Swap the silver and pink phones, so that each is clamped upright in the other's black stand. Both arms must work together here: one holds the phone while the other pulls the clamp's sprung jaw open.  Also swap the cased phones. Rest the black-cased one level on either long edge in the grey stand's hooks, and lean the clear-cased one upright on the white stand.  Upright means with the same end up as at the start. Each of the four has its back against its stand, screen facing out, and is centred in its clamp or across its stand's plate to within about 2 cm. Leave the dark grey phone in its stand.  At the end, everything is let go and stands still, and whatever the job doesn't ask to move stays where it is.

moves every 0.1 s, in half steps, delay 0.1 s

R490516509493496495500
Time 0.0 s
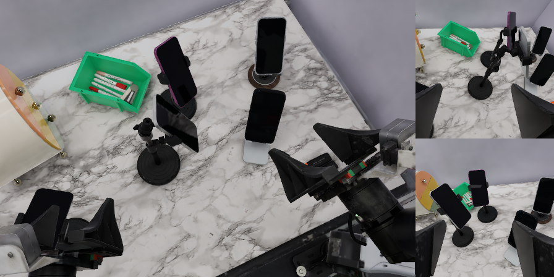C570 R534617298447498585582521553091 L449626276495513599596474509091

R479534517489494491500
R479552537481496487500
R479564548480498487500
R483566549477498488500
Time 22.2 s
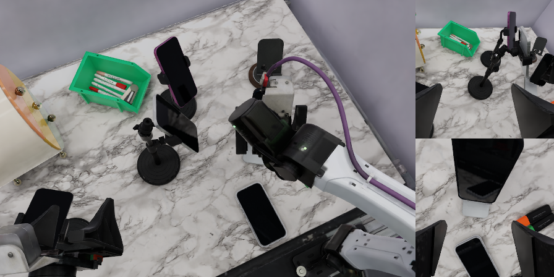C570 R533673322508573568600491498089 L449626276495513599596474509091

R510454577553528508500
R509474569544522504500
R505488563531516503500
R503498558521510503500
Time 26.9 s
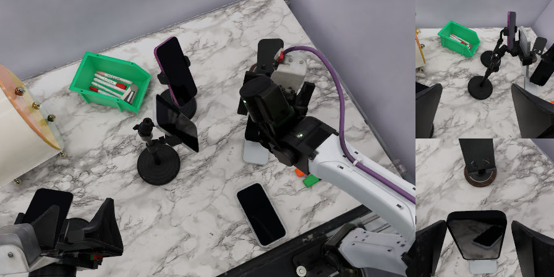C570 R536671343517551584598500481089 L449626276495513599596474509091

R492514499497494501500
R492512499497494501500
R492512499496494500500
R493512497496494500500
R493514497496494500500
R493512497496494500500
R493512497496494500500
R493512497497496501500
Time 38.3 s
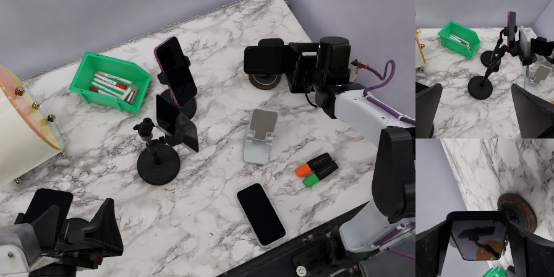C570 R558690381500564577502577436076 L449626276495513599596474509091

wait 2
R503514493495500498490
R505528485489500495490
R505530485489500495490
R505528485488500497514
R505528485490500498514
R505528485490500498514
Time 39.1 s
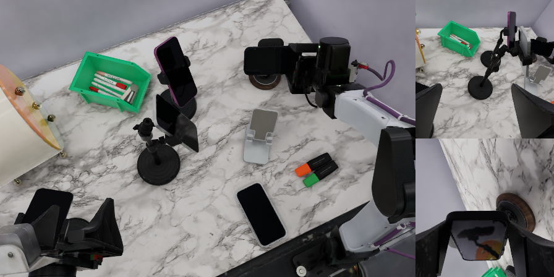C570 R558690380500564577503577436087 L449626276495513599596474509091

R506526487491500496500
R505522489493500497500
R504518491493500497500
R503518493493500497500
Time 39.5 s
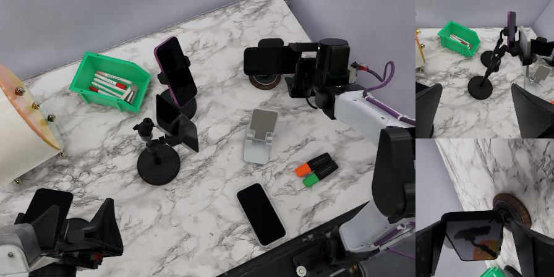C570 R558691380500565576503576435089 L449626276495513599596474509091

R505518485493500497500
R505518478490500498500
R501502492498500499500
R499484506505500502500
R499484506
R500484504
R500484504
R500484504
R500484504
R500484504
R500486504
R500486504
R498486505
R496486505
R496486505
R496486505
R496486505
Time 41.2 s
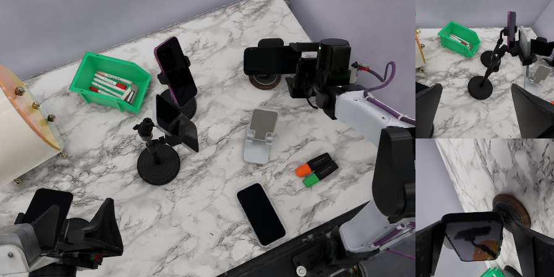C570 R558691380500565576503576435090 L449626276495513599596474509091

R498488504
R498488504
R498490504
R499496502
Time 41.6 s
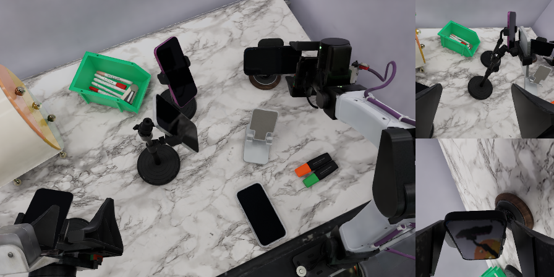C570 R558690380500564577503577436090 L449626276495513599596474509091

hold
hold
hold
R498516504496500500500 L506508507500500509473
R498530505492500499500 L510514513503502519473
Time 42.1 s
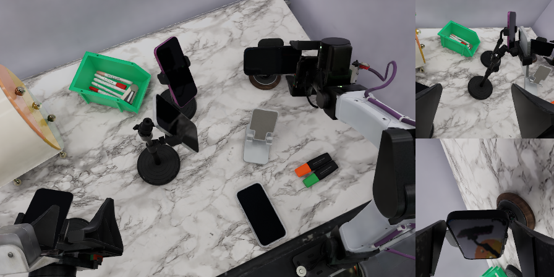C570 R558689380500563577502577437090 L449626276495513599596474509084

R498538505487500499500 L520518520505504533480
R500546504484500497500 L529520524507508544500
R505516509486500498500 L535516524510510552500
R508478512492500499500 L535512524514510557500
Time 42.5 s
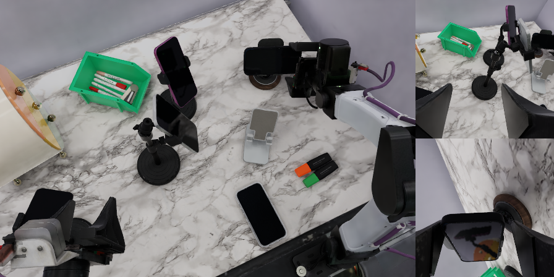C570 R558692380500565576502576435090 L453629278497512599599486504065

R507476488490500498500 L535510524516510557500
R507486464488500497500 L535512524515510559500
R499478452495494498500 L537510525516508557500
R494470449500488496500 L537510525516508557500
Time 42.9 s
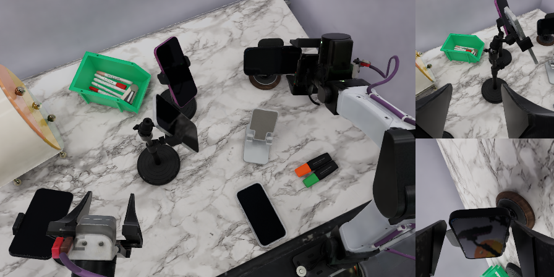C570 R558686379500566575502575434090 L461633282503507600599515496065

R487466455511480494500 L538512523516508557500
R482460461522472490500 L538512523518508558500
R474458460531464490500 L539512521518510558500
R469450462536458488500 L541514520518510558500
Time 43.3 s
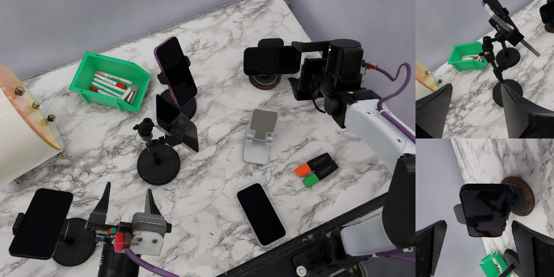C570 R557680372495561579508580440090 L468637285508504600592538491065

R460442461541456487500 L541512520518510558500
R453438462543454486500 L543512521519512556500
R443442460543452486500 L543512521519512556500
R435444458543452486500 L543512521519514556500
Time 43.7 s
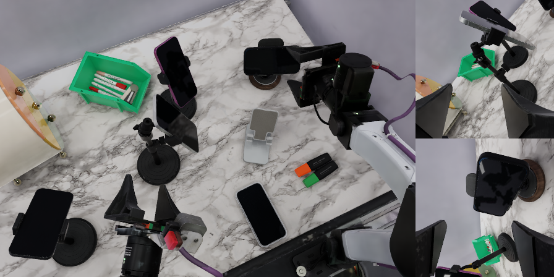C570 R552672365481546587520588458090 L475641288513502599577562488065

R433448458543452486500 L541512520517514556500
R432450457543452486500 L541510520517514556500
R431450459545454487500 L533490525518510543500
R431450459545454487500 L525472533519508532500
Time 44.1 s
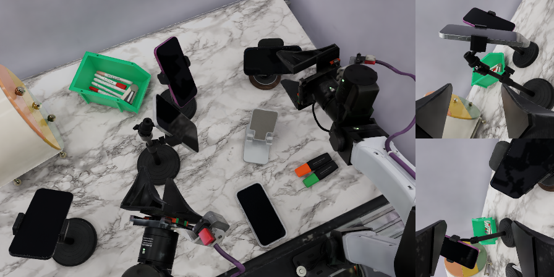C570 R543664358462528588531594484090 L481645292518501598555583489065

R430452456545456487500 L521466538515506515500
R431452454547456488500 L517460545513504506500
R434454451547456488500 L515460541512504499500
R436458452547456488500 L508468536510502498500
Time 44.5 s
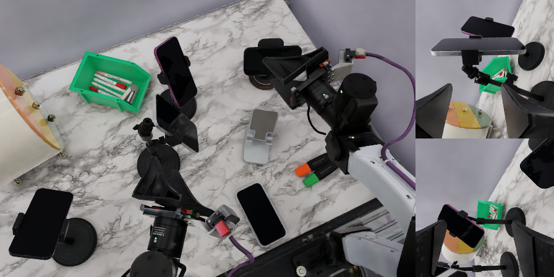C570 R534657352446513583535593509090 L484645298519501598549587490065

R439470456543456486500 L505480518507502499500
R438480457541456487500 L504488506504502500500
R439472460542456488500 L504484502
R439464464544458489500 L504484502
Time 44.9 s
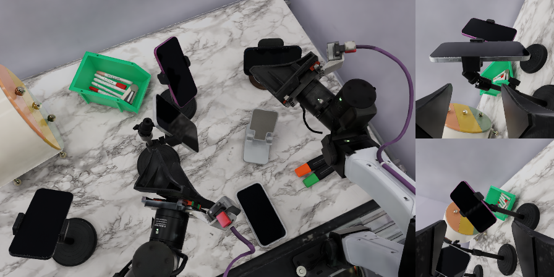C570 R527651347432500574534589531090 L484645299519501598548587490065

R439464464547458488500 L504484502
R437458464549458489500 L502484501
R438456462551456489500 L502484501
R436454461551456489500 L502484501
